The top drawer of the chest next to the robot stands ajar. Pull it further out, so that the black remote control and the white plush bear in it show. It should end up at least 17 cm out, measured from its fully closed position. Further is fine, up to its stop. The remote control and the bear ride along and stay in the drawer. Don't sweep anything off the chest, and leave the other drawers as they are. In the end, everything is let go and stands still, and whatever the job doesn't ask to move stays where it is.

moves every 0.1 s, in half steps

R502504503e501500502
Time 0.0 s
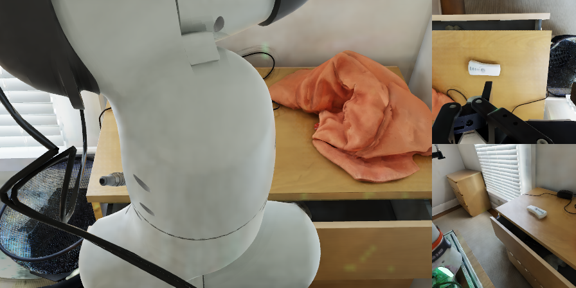C543 R454599439513599497401513500088e488534328

R511516512e501500504
R523534528501500502500e501500512
R541558547503500505500e501500519
R560580563506498506500e501500526
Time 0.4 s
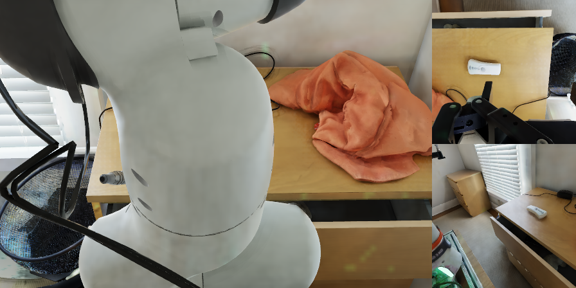C543 R457604442512599497401512501088e488534330

R580602572506498506500e502500532
R596618575507496507500e504500538
R611634572509496506500e508502543
R626644565509496506500e511502545
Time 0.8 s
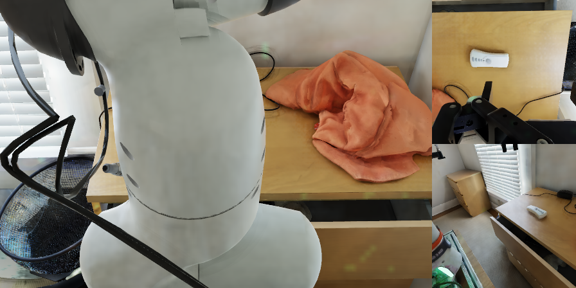C543 R470622453508600501400508501088e489534336

R637654552511496505500e513502547
R646658537512496504500e517504546
R653662519514496503500e520506547
R656660498514496500500e524506546
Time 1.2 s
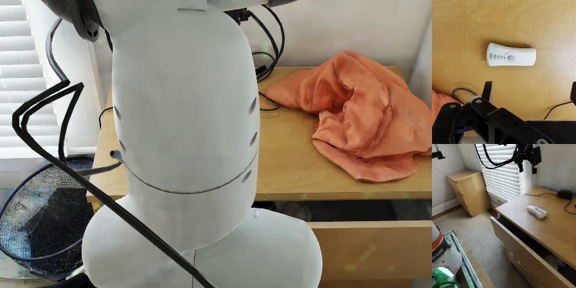C543 R492647459505600506400505501088e492535344

R657656478516496499500e527508544
R653650459517496496500e532508544
R647640439515496494500e534510540
R636630422514496493500e536510539
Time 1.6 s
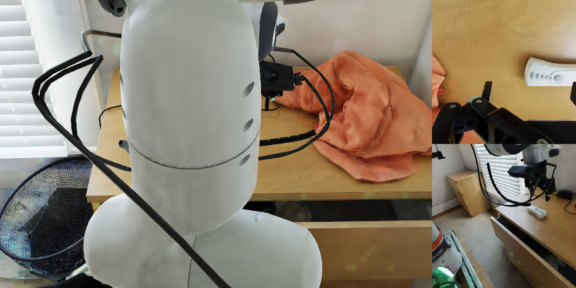C543 R516671453505599513400505502088e497536351

R624616409514496493500e538512535
R610602402515496490500e540512531
R596586396513496491500e540512526
R581572395513496491500e540512524
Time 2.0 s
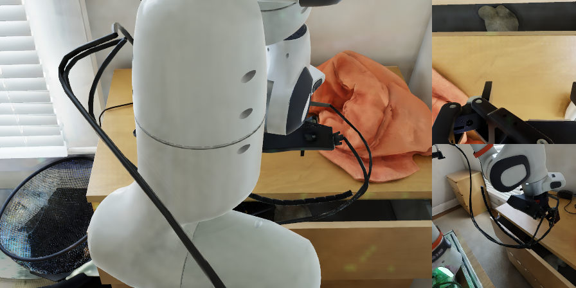C543 R533687437509598519400508502088e503538357

R564558399510498490500e537512519
R550546406510498490500e534510515
R538534417509500492500e531510513
R531524431507498493500e526508509
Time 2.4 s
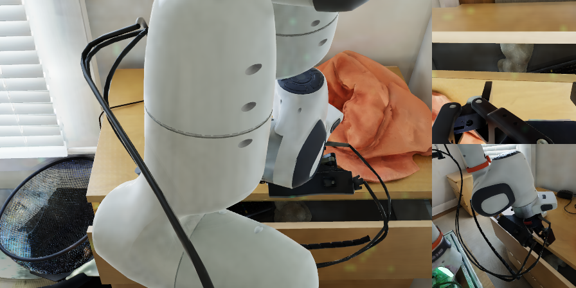C543 R541695423512596523401512504088e508540360

R525514444506498494500e521506505
R519506463506496494500e516504502
R512500482504496495500e510502500
R509498492502496496500
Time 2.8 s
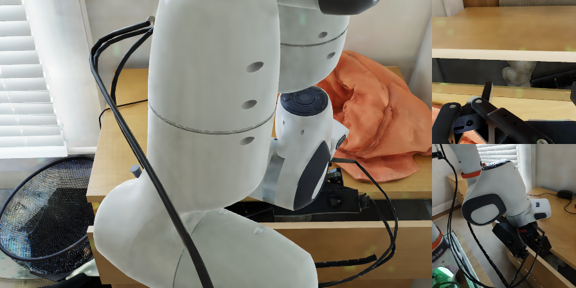C543 R543697417514596524401514503088e510541361

R506496498
R507496500
R506496501
R507496500
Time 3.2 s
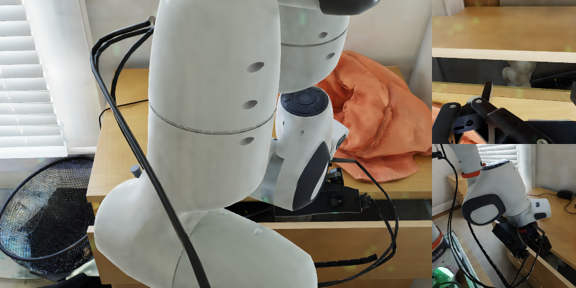C543 R543697417514596525401514503088e510541360

R504496499
R503498498
hold
hold
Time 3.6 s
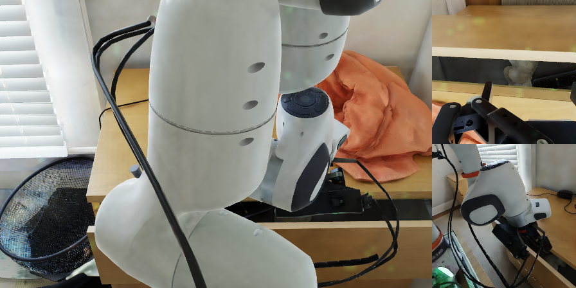C543 R543697417515596525401515502088e510541360

hold
hold
hold
R500516514503500501460
R499530527503500501460
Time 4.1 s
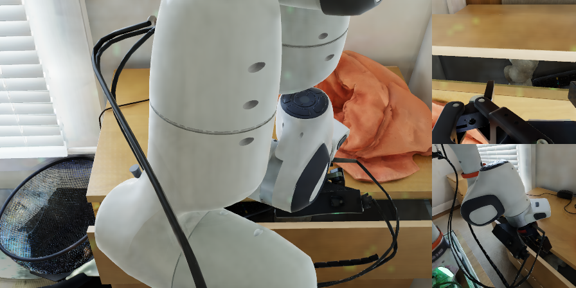C543 R543697418515595526401515502079e511542362

R500558539501500502460
R501582548499502503460
R501574545499502503460
R500586543499500503460
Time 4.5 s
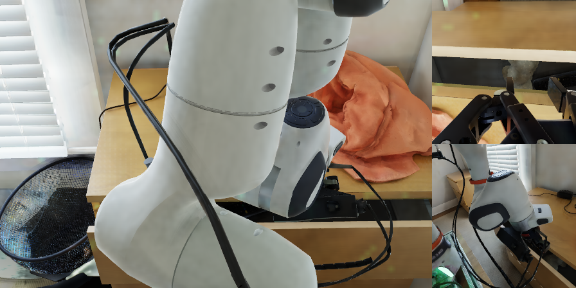C543 R543704421515595527401514503040e516547371

R501590540498500501460
R501590538500500500465
R500588536500500500475
R502576532500500500485
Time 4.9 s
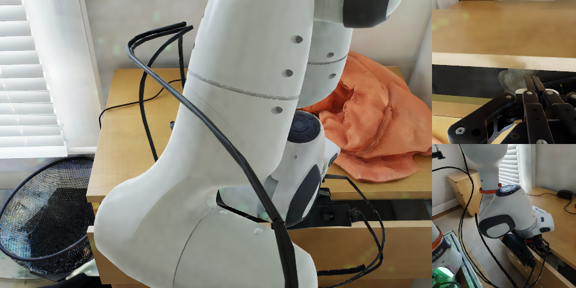C543 R543715424514595527401514502003e521556381

R503566529500500500495
R503550522498500501500
R503538515
R502524499494500502500
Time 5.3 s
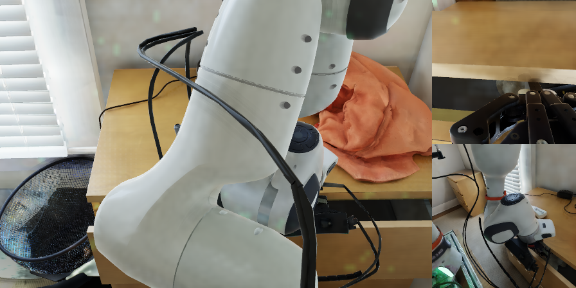C543 R543721426513596526401513502000e524563386

R502516484491500504500
R500512457483498507500
R501512430473498511500
R500510401467498515500
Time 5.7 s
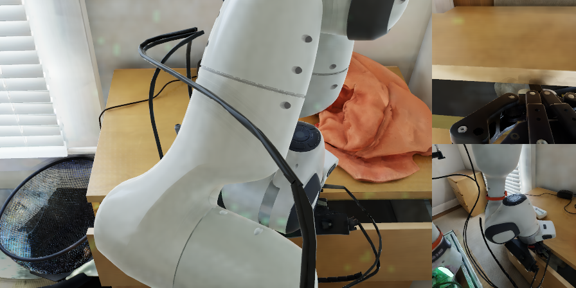C543 R543723423511597522401511501000e524562386

R502506378461498517500
R503502390467498515500
R500498382466498518500
R499496385466498518500
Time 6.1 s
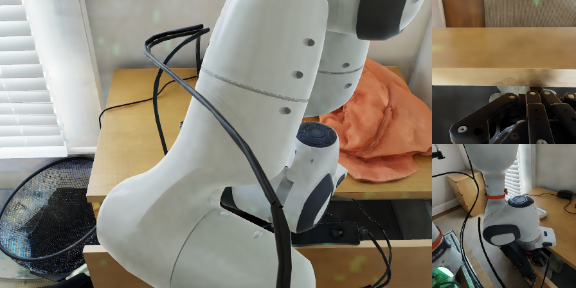C543 R543725411504600508400504500000e526559381

R499492399471498517500
R498490407472498516500
R497488420477498516500
R496488430478498515500
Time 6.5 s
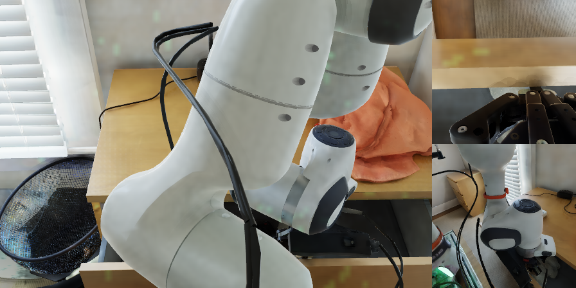C543 R544725401497600497400497501000e529557376

R495488438480498513500
R496488447483498511500
R496488455485498510500
R496488459487498509500
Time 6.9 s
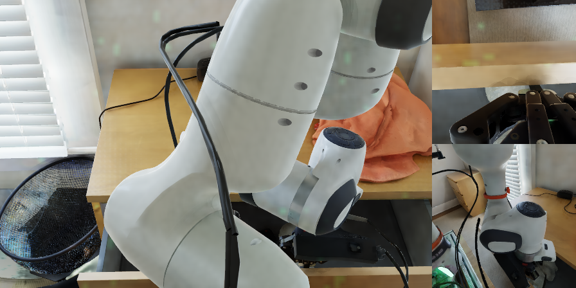C543 R543725396492599492400492501000e530556374

R496488459487498509500
R496488459487498509500
R498488458485498510500
R499490462488498508500
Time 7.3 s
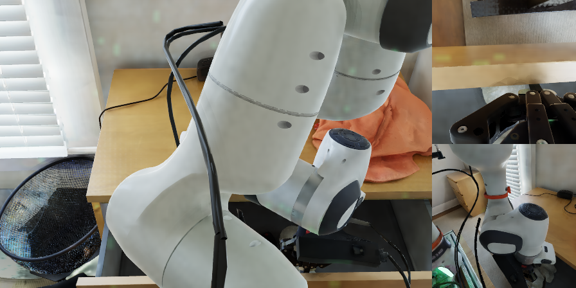C543 R543725393489599489401489502000e531555372

R499490469489498505500
R500490476491498504500
R500490478492496503500
R500488478492496503500
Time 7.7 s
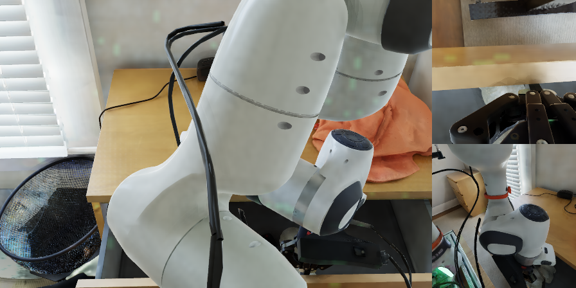C543 R543725392488599488401488501000e532555371

R500488478492496503500
R501490480492498503500
R503492483494502502500
R504494488
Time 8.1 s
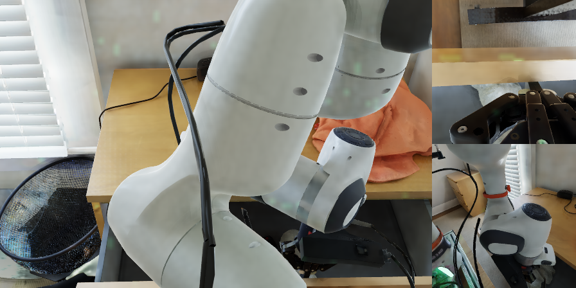C543 R543724390487598485401487500000e531554370

R503498493
hold
hold
hold
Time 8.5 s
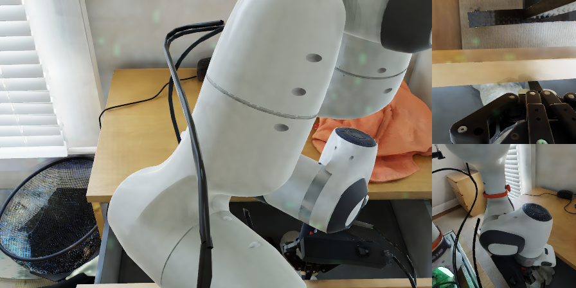C543 R543724389487598485401487501000e531554370

hold
R499492513502500499540
R498484523502498499540
R499452537502498499540
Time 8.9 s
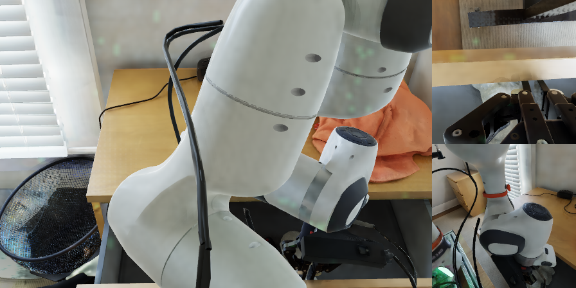C543 R543723389487598484401487501018e530552369

R497424553502498499540
R496396565502500499540
R498378572504500499540
R499384563504502499540
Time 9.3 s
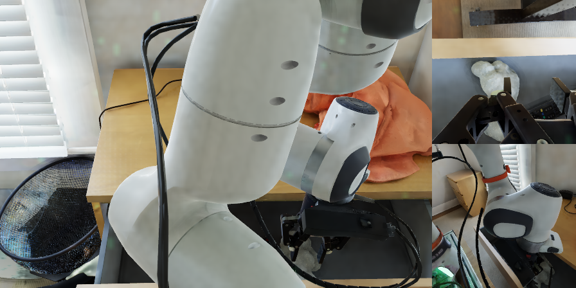C543 R543711395487598483401487501055e522545362

R499398556504502499538
R496434541506500501529
R495464532504500502519
R492488527505498504510
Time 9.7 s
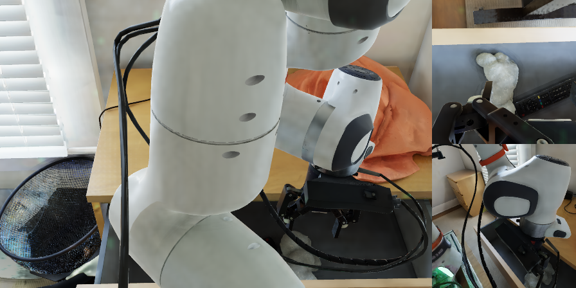C543 R544700399489598483401489502087e513540355

R490500524505498504500
R490502524506498506500
R490502524506498506500
R493502522505498504500
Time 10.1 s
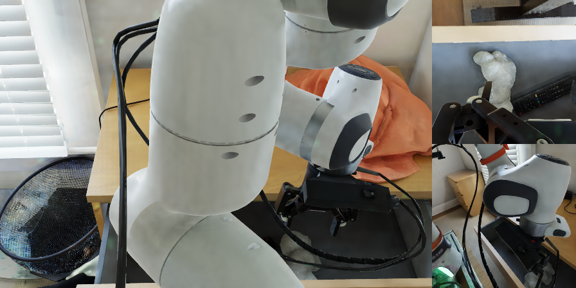C543 R543700399488598484401488501088e513540355

R498502518
R503502515
R505504511
R504504507
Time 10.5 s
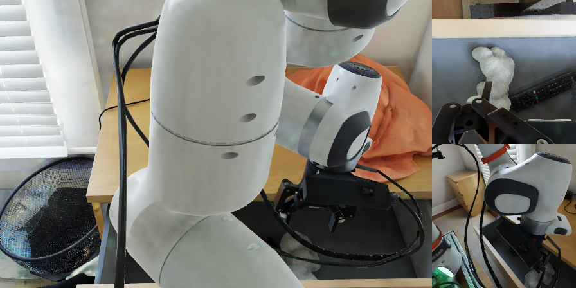C543 R543699401487598485401487500088e513540355

R502506503
R501506502
R498504501
hold
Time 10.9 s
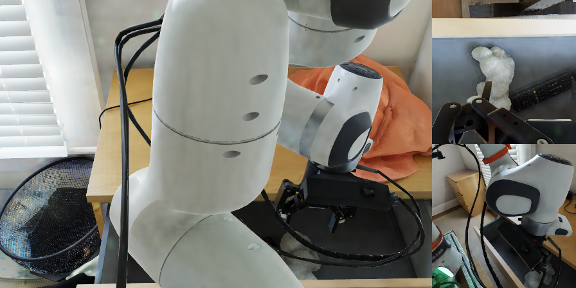C543 R543700401487598485401487501088e513540356

hold
hold
hold
hold
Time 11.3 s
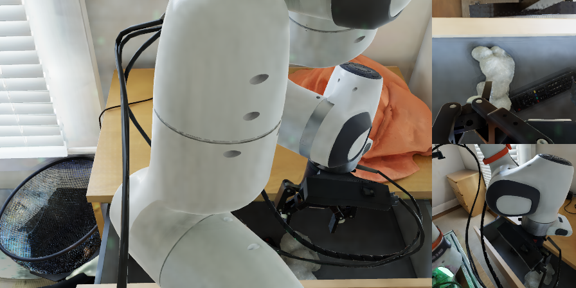C543 R543700402487598485401487501088e514540356

hold
hold
hold
hold
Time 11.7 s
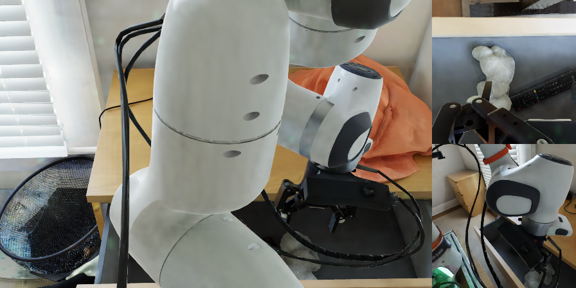C543 R543700402487598485401487501088e514540356

hold
hold
hold
hold
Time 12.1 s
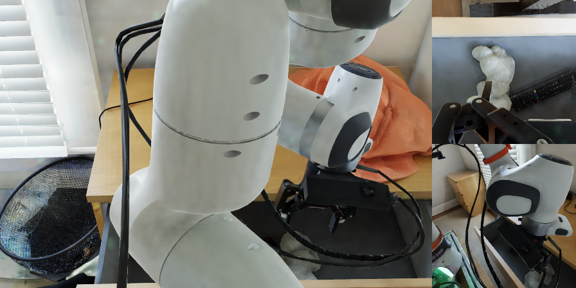C543 R543700402487598485401487501088e514540356

done
